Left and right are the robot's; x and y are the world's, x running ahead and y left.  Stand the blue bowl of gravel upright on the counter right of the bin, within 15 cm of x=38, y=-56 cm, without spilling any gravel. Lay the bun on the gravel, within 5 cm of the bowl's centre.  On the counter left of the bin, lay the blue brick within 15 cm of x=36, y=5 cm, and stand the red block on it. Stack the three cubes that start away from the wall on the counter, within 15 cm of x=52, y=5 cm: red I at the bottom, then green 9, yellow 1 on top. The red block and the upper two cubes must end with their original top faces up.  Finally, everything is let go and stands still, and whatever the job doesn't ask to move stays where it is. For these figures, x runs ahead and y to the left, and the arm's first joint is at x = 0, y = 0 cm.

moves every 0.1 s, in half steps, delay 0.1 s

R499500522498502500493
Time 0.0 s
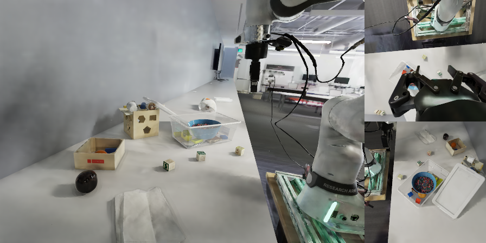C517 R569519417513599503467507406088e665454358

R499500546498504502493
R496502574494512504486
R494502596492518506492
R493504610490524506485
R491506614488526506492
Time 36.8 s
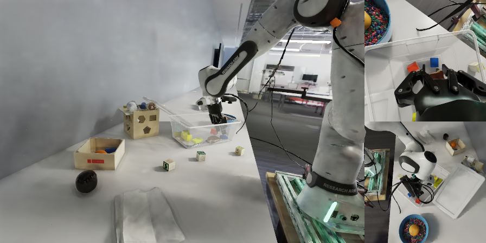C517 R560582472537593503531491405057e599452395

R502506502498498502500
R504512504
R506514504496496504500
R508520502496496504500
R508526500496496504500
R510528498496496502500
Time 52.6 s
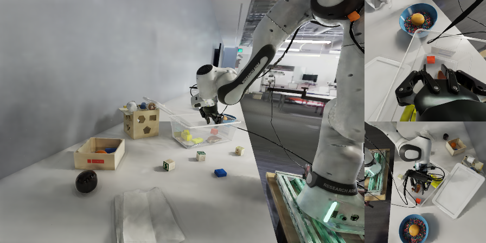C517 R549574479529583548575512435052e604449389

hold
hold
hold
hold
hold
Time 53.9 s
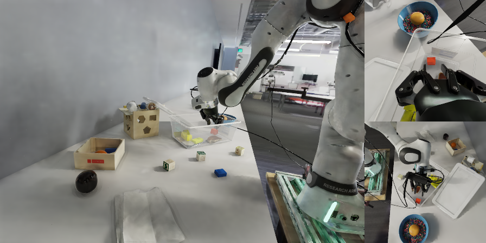C517 R550577481529583548575511435052e602450391

R507530522
R504522518
R502516516
R504514516
R504514516
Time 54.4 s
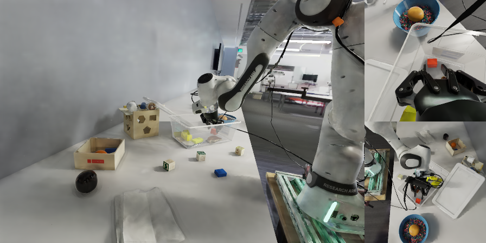C517 R552583484530583547574511434052e599452395

R506516516
R506516516
R504510512
R502506510
R500500506
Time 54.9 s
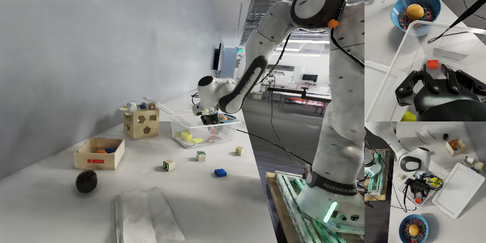C517 R553586486530583547574511434052e597453396

R498498506
R500498504
R500498504
hold
hold
hold
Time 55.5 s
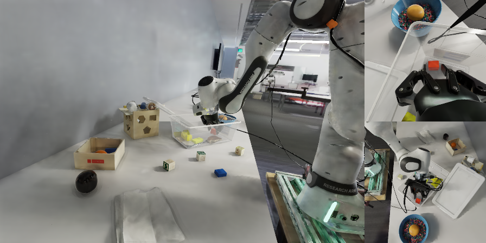C517 R553586487529583547574512434052e597453396

hold
hold
hold
hold
hold
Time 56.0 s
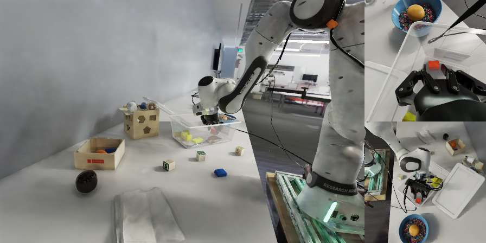C517 R552586487529583548574512434052e597453396

hold
hold
R502500500500500500460
R500500500500500500460
R500500500500500500460
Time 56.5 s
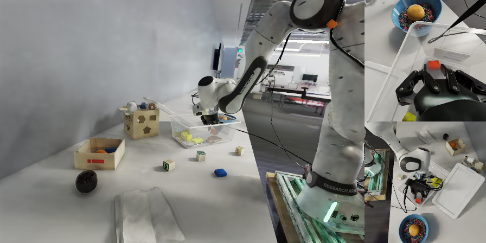C517 R552586487529583548574512434044e597453396

R500500500500500500461
R500500500500500500466
R500500500500500500466
R500500500500500500466
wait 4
R494480488
R487460476
R475426455
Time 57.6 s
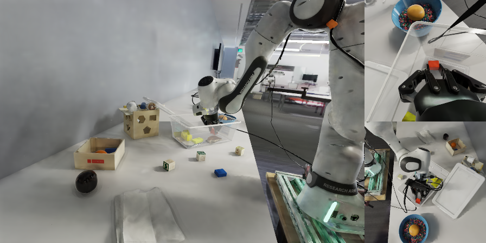C517 R552586487529583548574512434034e597453395

R469396437498504498490
R470380417498510498490
R474378405496512498490
R480392400494514498490
R488406402492514498490
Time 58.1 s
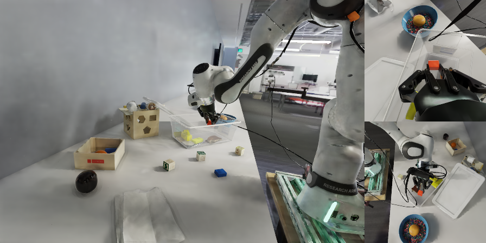C517 R544570477530582549572515432034e604449389

R492422404492516498490
R494434406494516498490
R494442402494516498490
R494448400494516498490
R496452396494518498490
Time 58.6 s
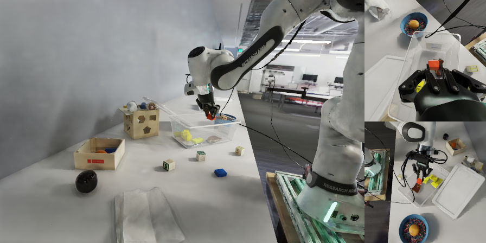C517 R540557463533582546567514427034e611446382

R496456394494518498490
R497462390494518498490
R499468388494518498490
R501474388494518498490
R503478386494516498490
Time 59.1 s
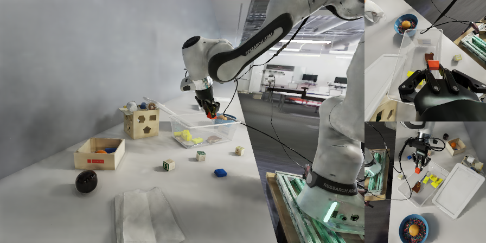C517 R538552446537582543560514421034e614445378

R505484386494516498490
R505488386494516498490
R509494386494518498490
R511498386494518498490
R513504386494518498490
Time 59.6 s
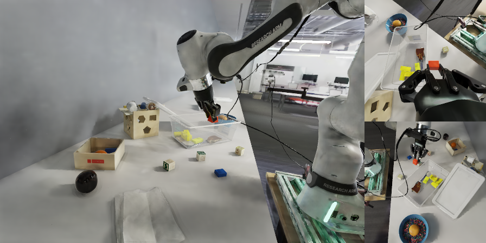C517 R536551428540582540553515417034e615444375

R515508388492516496490
R517516388492516496490
R517522390494516496490
R520530392494518496490
R520536394494518494490
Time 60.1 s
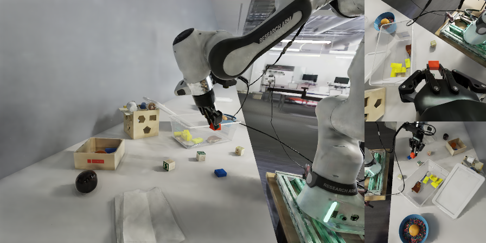C517 R536554410542583537546515413034e614444373

R520542398494518494490
R520548400494518494490
R520554406494516494490
R518560410494516494490
R516570422494512496490
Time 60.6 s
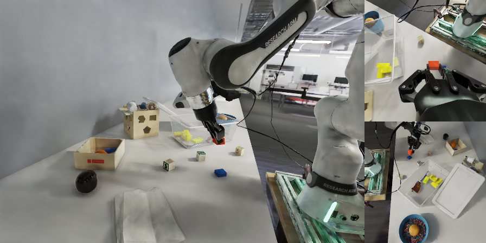C517 R537562395546583533538515409034e609445372

R510572434494510498490
R511562448494508498490
R509556462492506498490
R507548470492506498490
R507542474492504500490
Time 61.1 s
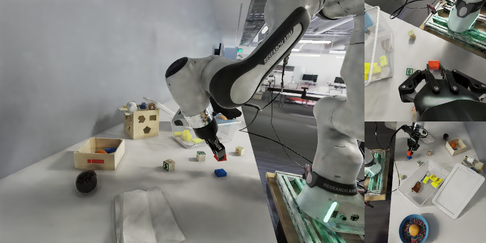C517 R538574387548582531535515408034e602447372

R507530478492504500490
R508526480494504500490
R508522482494504500490
R508522482494504500490
R508522484494502498490
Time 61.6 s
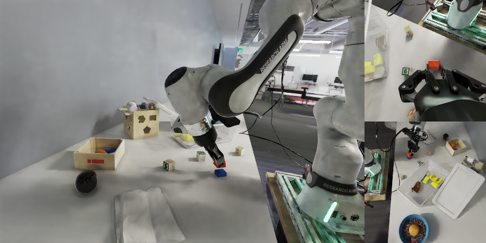C517 R538579386548582530534514407034e599448372

R508522486494502498490
R508520486
R506514488
R506508488
R506504490
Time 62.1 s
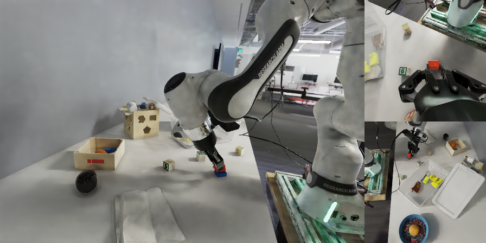C517 R538582386548582530534514407034e597449372

R506502490
R506502490
R506502490
R506502490
R504500492
R504498494
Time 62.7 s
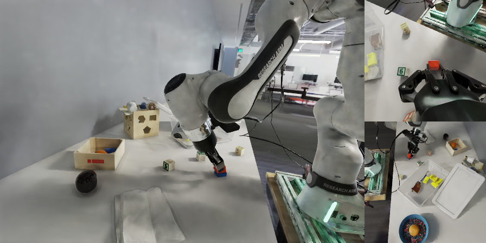C517 R539583385549583529533513407034e597449372

R502498496
hold
hold
hold
R500496502
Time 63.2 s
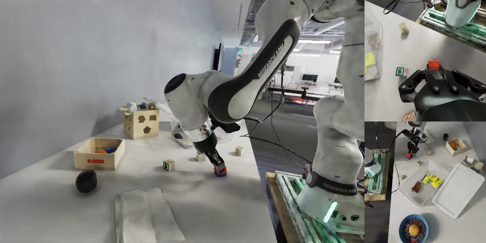C517 R539583384549583528533512406034e597449372

R500496502
R500496502
hold
hold
hold
hold
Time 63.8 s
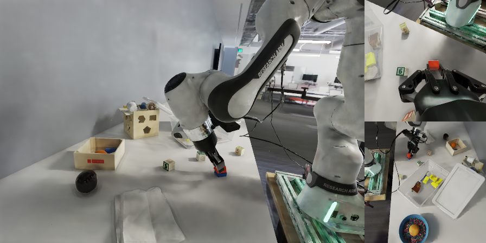C517 R539583384549583528533512406034e597449372

hold
hold
R502500500500500500520
R500500500500500500520
R500500500500500500520
R500500500500500500513
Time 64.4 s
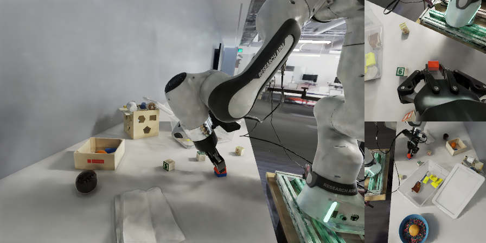C517 R539583384549583528533512406045e597449372

hold
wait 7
R490482494
R478462489
R470448491500500504500
R466440497498500504500
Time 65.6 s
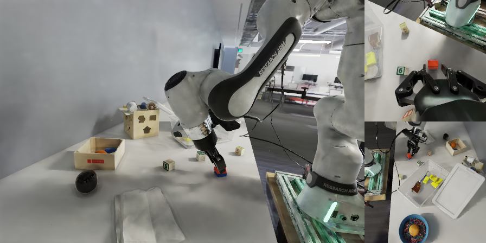C517 R538581384548584527533512406054e598448372

R470448519492500514500
R477460537487502524500
R483472556481502534500
R488484566477502543500
R496490570475500549500
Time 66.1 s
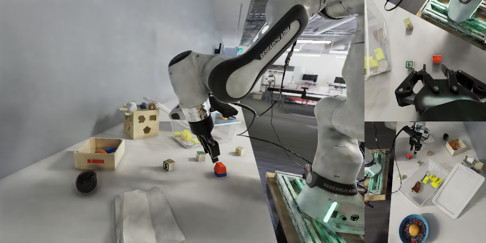C517 R531574388536591521532509406054e607446372

R500494568475500551500
R502496566477500551500
R501498562479500548500
R503500542485498536500
R503502536487498532500
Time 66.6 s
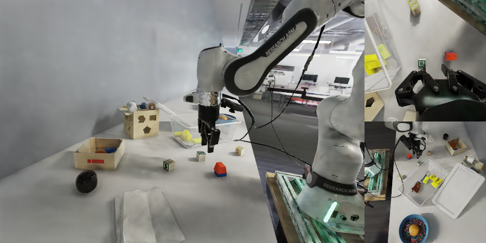C517 R529573401507600506529504404054e622444373

R499504528487498528500
R495504528487498526500
R497504526491498522500
R496506520492498516500
R494508514494498512500
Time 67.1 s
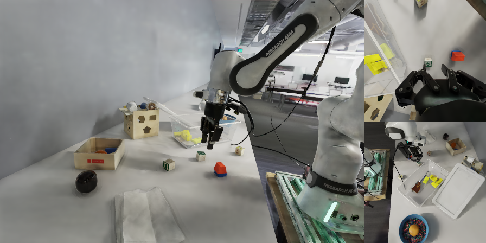C517 R529574408490599498528501404054e628443374

R492508510494498510500
R490510510496498510500
R490512510496498510500
R492512508496498508500
R492510504
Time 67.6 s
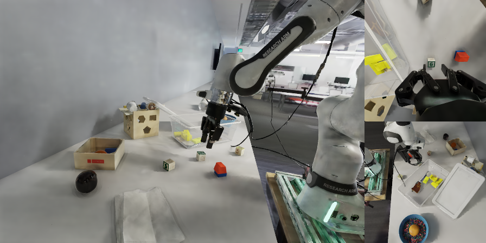C517 R529574411483598495528500404054e629443376

R492508500
R490508498
R490508496
R492508496
R492508498
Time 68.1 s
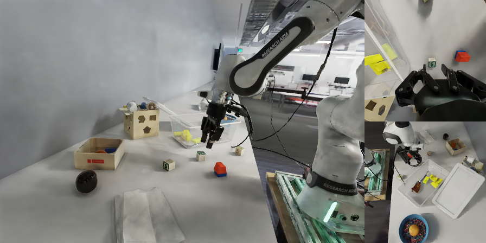C517 R529575411481598494528500404054e629444376

R494506500
R496504502
R496502502
R496498502
R496498502
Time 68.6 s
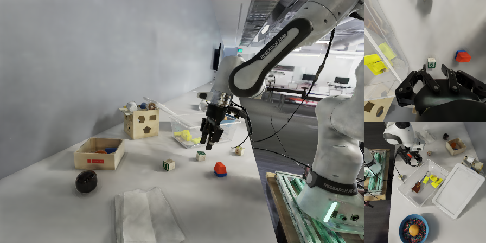C517 R529576411481598494529500404054e628444377

R496496502
hold
hold
hold
hold
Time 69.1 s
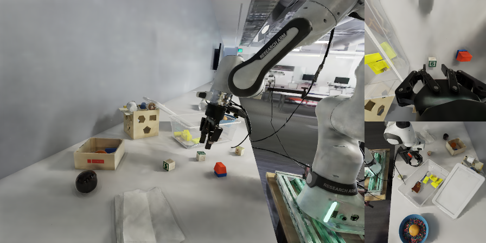C517 R528576411481598494529500404054e627444377

hold
R500514498
R498528498500502498500
R494540498
R492544500
R490544500
R492534502
R492526504
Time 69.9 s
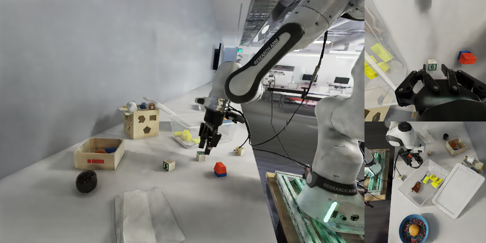C517 R528582410482598494528499404054e621444378

R492520504
R492518504
R492520502
R492520502
R494516502
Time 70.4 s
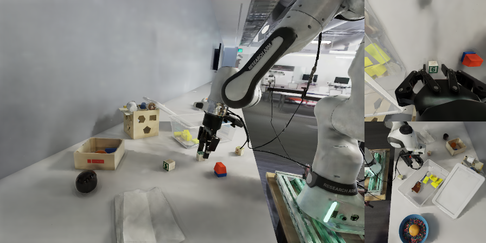C517 R527586410482598494528499404054e616444379

R496510504
R496504504
R496500504
R496500504
hold
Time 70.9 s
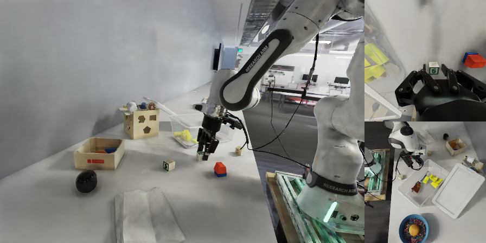C517 R526587410483598494528499404054e614445379

hold
hold
hold
hold
hold
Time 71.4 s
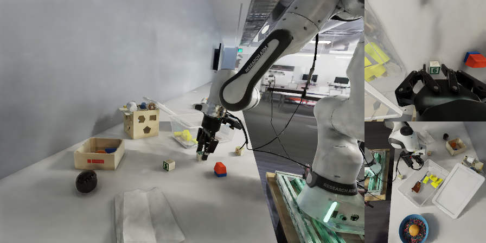C517 R526587411482598495528500404054e614445379

hold
R502500498500500500460
R502500498500500500460
R502500498500500500460
R502500498500500500460
R502500498500500500470
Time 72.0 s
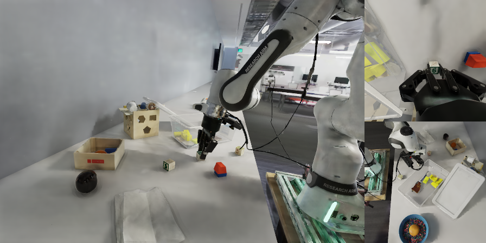C517 R526587411482598495528500404030e614445379

R502500498500500498471
R502500498500500498471
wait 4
R506478500
R510456502
R502440494500510500490
R492426488498518500490
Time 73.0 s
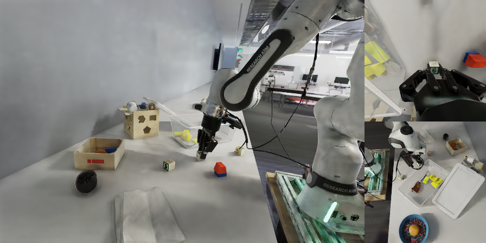C517 R526586410482598495529500404030e615445379

R478426481498534500490
R465434475498544500490
R457446473500552498490
R451456473500556498490
R449464473500558496490
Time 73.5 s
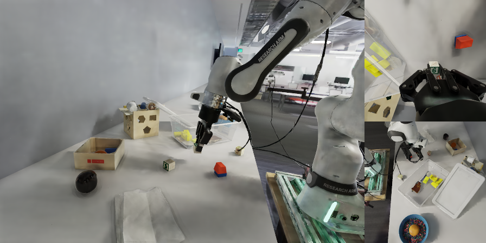C517 R520576405480598498508500400030e622444376

R447468475500558496490
R445474477500558496490
R442478479500558496490
R438484479500560496490
R435488477500560494490
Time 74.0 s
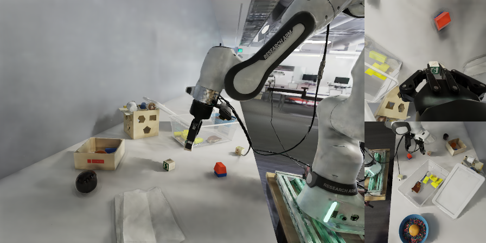C517 R510570397480598505474499404030e619444374

R435494477500560494490
R433496478500560494490
R436506479500554496490
R438514483500546496490
R454516493502532494490
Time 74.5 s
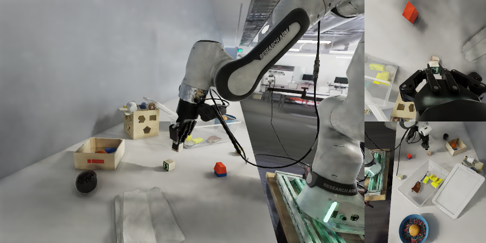C517 R500569390482598510443498418030e611445373

R470526503502522494490
R480532508502514494490
R488534510502508496490
R490524510502506496490
R488520510
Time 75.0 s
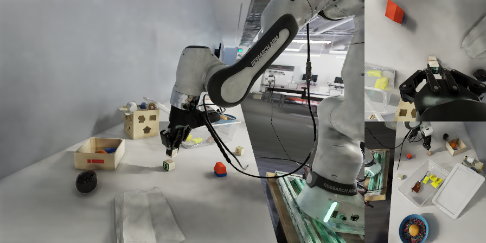C517 R496574388486598512435499424030e604447375

R486516510
R486518510
R486520510
R486520510
R486518510
